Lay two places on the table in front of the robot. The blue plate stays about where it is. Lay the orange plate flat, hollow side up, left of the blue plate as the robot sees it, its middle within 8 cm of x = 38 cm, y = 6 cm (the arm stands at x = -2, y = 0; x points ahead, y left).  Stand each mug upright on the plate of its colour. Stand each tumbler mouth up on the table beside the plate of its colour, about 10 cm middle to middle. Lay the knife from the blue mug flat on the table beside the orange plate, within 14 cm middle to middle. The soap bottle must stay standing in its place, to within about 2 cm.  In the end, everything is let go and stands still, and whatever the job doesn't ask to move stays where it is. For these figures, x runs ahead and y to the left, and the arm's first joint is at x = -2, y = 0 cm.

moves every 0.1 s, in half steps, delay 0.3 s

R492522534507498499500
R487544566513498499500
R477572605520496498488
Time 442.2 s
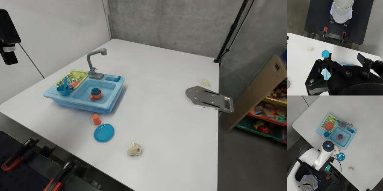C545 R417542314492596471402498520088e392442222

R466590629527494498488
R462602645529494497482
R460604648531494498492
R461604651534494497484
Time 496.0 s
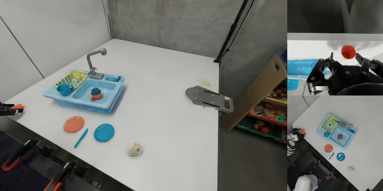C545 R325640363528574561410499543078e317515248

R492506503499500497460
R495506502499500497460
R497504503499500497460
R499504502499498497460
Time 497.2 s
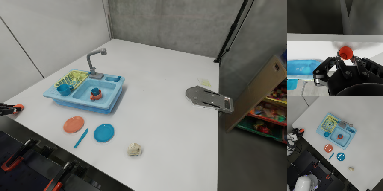C545 R324641363528575560409500542038e317515248

R501502503
R504470500493492491490
R508438497486486483490
R528410486470474470490
R548392470457468462490
R571404450446464457490
R587424435439462459490
R593452425437460460490
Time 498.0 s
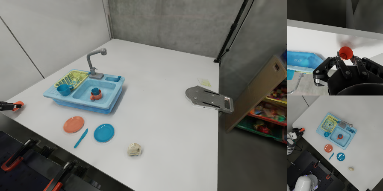C545 R326635366532574559407514533038e318510249

R593472420434458461490
R587488418433456465490
R582494420431454468490
R579494423432454471490
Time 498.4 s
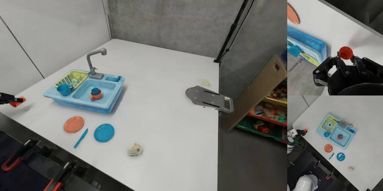C545 R338626362542578546410543507038e324493256

R577492426431454473490
R575490426430454475490
R575490428429454478490
R575490428428454480490
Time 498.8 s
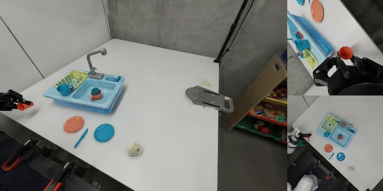C545 R353627355550581530424558471038e331483266

R576490430429454483490
R578492429428454484490
R581494428428454486490
R583508429429456489490
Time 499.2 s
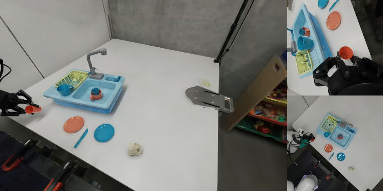C545 R366628348558581514444551435038e339478276

R582520431430456492490
R562534442439464496490
R544544454450470496490
R520544467467478497490
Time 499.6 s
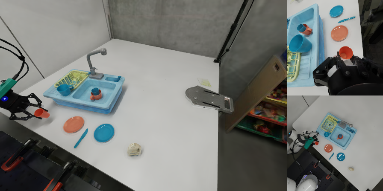C545 R381629341564577499466527410038e346476285

R504542480479484498490
R494534489488490497490
R491524492494494498490
R492514494
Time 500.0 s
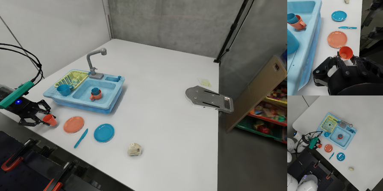C545 R389635335566575489479504402038e350479292

R492506494
R492502494
R492500494
R492498492
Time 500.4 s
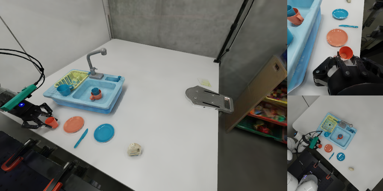C545 R389639334567574488482501402038e349483294

R494498493
R496498494
R497496497
R499496497
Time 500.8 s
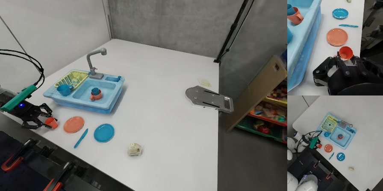C545 R389639334567573488483500402038e349483294

R500496500
R500496500
R498496499
R498496499
R499496497
R499498497
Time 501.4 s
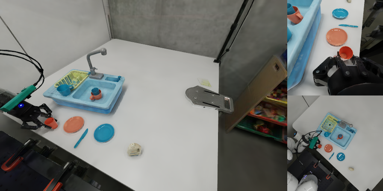C545 R389639334567573488483500401038e349483294

hold
hold
hold
R502500496500500500532
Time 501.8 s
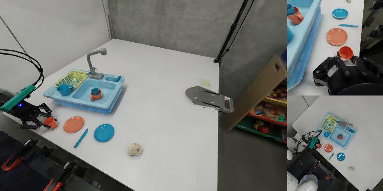C545 R388639334567573489483500402038e349483294

R502500496500500500532
R502500496499500502532
R501500498499500502523
R500500500499500502514
R500500500499500502505
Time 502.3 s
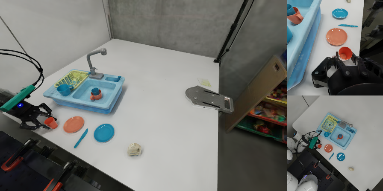C545 R388639334567573488483500402051e349483294

hold
hold
hold
hold
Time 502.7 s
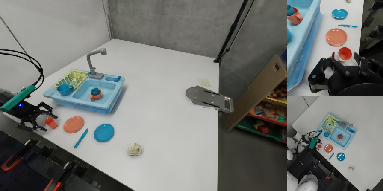C545 R389639334567573488482500402070e350482294

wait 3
R487470505
R477438508
R472402520499496508500
R475374528497492516500
R492366544496486529500
R513366556495482537500
R535380570494478545507
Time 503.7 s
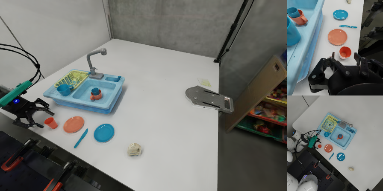C545 R385632336565576489484500401070e353476292

R545396578496476550507
R549412584499472554508
R544422584501472555500
R538440588502472551505
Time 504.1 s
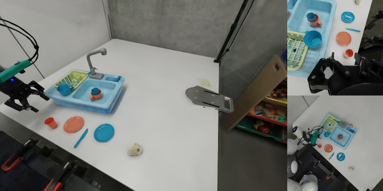C545 R386613347551586493493496400075e369461287

R536454594504472547500
R522498575504478537500
R509536560503482528500
R493548536502488516500
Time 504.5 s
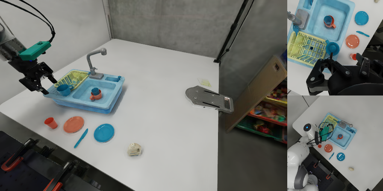C545 R396601361527596499508496400083e386452284

R483546523499494508500
R481536520
R481524520
R485520520
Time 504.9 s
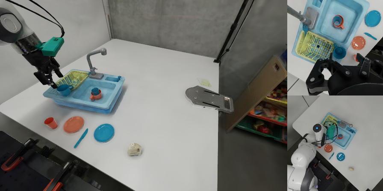C545 R400600367514599502517500401084e394452285

R490518518
R492518514
R493514510
R495508507
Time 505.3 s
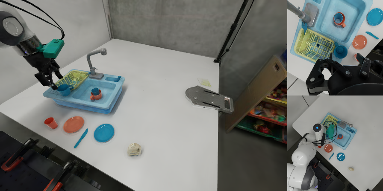C545 R399602368513599502518500402084e393454287

R497502503
hold
R501496498
R503496497
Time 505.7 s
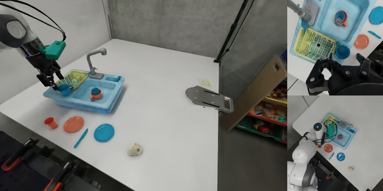C545 R398604370512599501518499402084e393456290

R503496497
R503496497
R503496497
R503496497
R502496496
R500496496
R499496497
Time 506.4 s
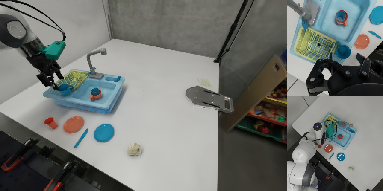C545 R398604370512599502518499402084e392456290

R499496497
R500498496
R500498496
R501500494
R501500494
R500500496
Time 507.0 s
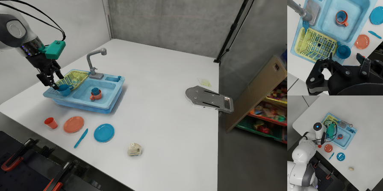C545 R398604370512599502518500402084e392456290

hold
hold
hold
hold
R502524501
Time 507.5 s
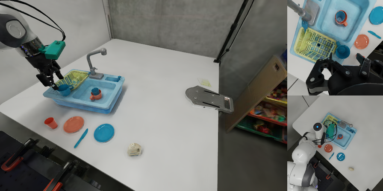C545 R398604369512599502518499402084e392456290

R504548502
R503558503
R504564506
R505554509
R505544513
R504530515
R506520518
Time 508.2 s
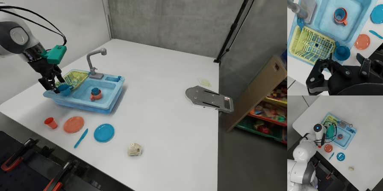C545 R398609368512599501518499402084e392458292

R505514519
R505514519
R503514519502502501460
R503514519502502501460
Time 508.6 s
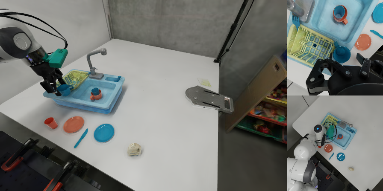C545 R398612367512599501518499402084e391459294

R504514517500502500460
R502512512500500500460
R497508507500500500460
R496508500500500500460
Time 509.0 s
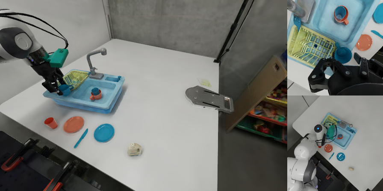C545 R398613369512599502518500402065e391460295

R496508498500500500460
R497508497500500500460
R497508497
R497508497
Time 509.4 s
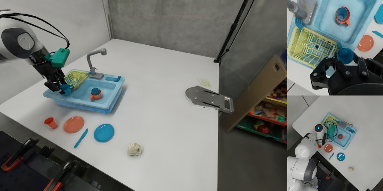C545 R399613370512599502518500402057e392460295

R497506497
R497506497
R500470496500504500490
R501432492500508500490
R535410463499524502490
R568394433499538502490
R601428397498554504490
R618468372498562504490
R620508358496570505490
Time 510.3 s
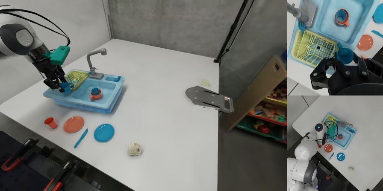C545 R401609371512599502512501401057e393459293

R615532360498572504490
R610540366501574503490
R608544375502576501490
R609548379502574501490
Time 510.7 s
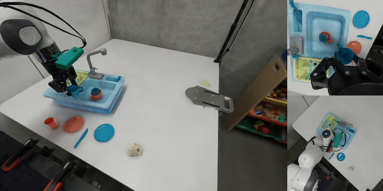C545 R420606357511599497481499402057e400453287

R611552384502574501490
R601572396501568498490
R593590405501564498490
R560594432501552498490
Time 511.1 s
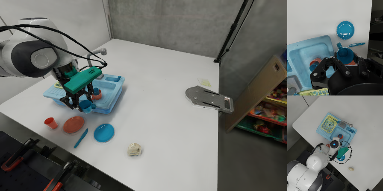C545 R438614339509599493446499416057e407455289

R533594458501542498490
R513574484501526498490
R504554500501516498490
R501532507501508498490
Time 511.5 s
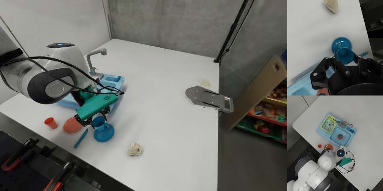C545 R453627325507599490423499436057e416463295

R501516507503506499490
R502502505
R502500505
R502500505
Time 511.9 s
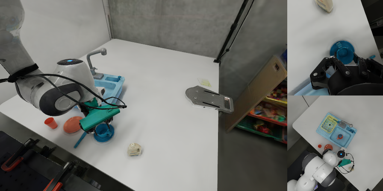C545 R454637324506599489419499441057e421471301

R502500505
R502500505
R502500505
R502500505
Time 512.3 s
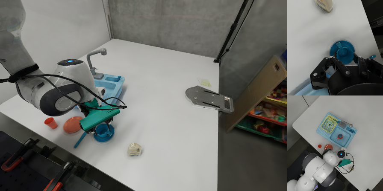C545 R454637324506599489419499442057e421471302

R502500505
R502500505
R502500505
R502500505
R502500505
R502500505
R502500505501504498518
R502500505501504498518
R502500505501502498518
R501498503501502498511
R502494501
R500492500
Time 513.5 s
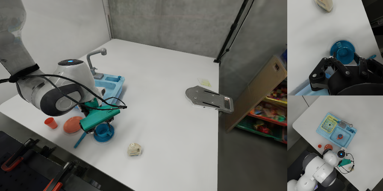C545 R454638324506599489419499442068e421471302

R498490499
R498492499
R499492497
R502492496
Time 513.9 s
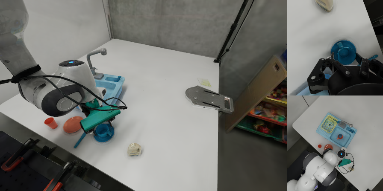C545 R454638325507599489418499443075e421472302

R502492494
R502492494
R500456496
R497422497
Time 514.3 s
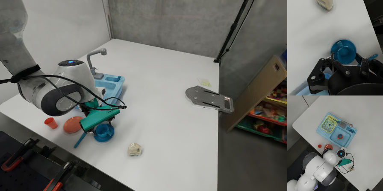C545 R454638325507599489418500443075e421472302

R485384515507506505500
R472356534512510507500
R457368571517514512500
R446388596518518514500
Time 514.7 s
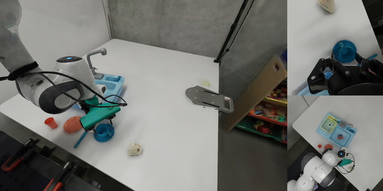C545 R455633326508599491418501443075e419468300

R437428621520520515500
R433462637519520517500
R438488650519520517495
R446500655518520519495
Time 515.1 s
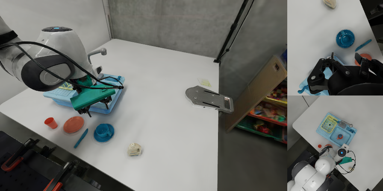C545 R451615338505600500414504450075e414456288

R453514656516518518500
R457526656514518517500
R468544626509514515500
R477558599506510511500
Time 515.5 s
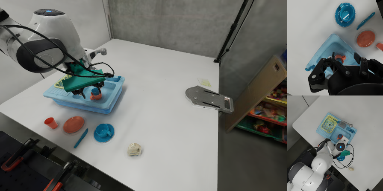C545 R440608359499599513409504459070e413456288

R491554561502506510500
R501542539501504507500
R507528525
R507518520
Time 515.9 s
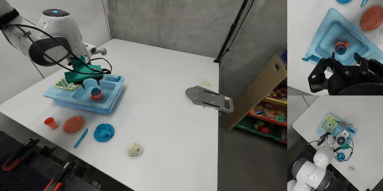C545 R434611375495598519406502465070e414461294

R504514517
R502514516
R503514514
R502512510
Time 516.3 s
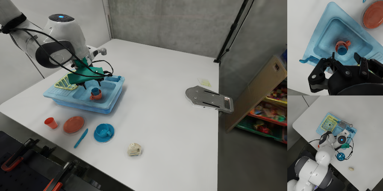C545 R434614377494598519406500466070e415464297

R502508505
hold
hold
R498496499
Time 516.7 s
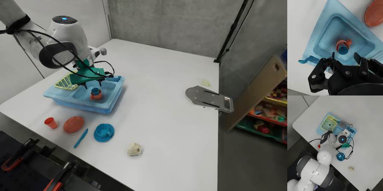C545 R435615379493598519406499467070e417466298

R499496497
R501496498
R502496496
R502496496
R502496496
R502496496
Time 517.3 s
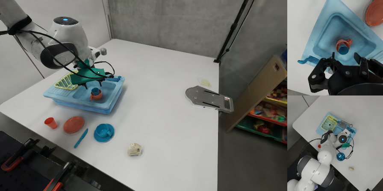C545 R434616380492598519406499467070e417466299

R500496496
R499516497
R496536498
R496544498
R496550500
R497544503
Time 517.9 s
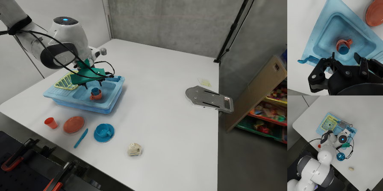C545 R435616380492598519406499466070e417467299

R497536507
R499524513
R499516513
R499512513
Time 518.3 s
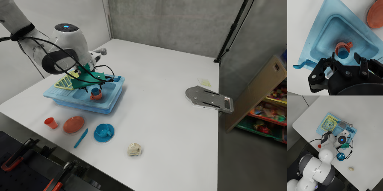C545 R434621378493598519406500466070e418469301

R500510511
R501510509502500501460
R499512508500500500460
R499512506500500500460
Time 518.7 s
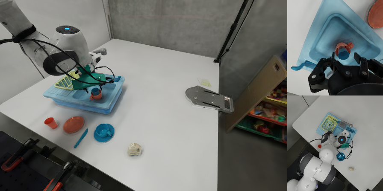C545 R434622379493598519406500466070e419470302

R499508506500500500460
R498504504500500500460
R499502502500500500460
R498502499500500500460
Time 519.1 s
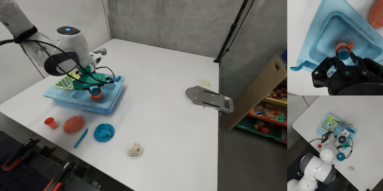C545 R434623379493598519406500466044e419471302

R498502499500500500460
hold
hold
hold
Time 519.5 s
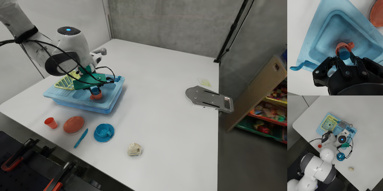C545 R434623380493598519406500466041e419471302

hold
R499464497
R499426497
R500374496
R498328490
R519316456
R540322421494502499490
R571386376493504501490
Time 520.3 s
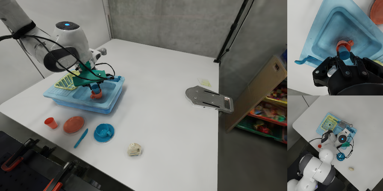C545 R435616383493597521406501465041e418468299

R591448348493504501490
R604504334493502501490
R605532336493500501490
R600540347
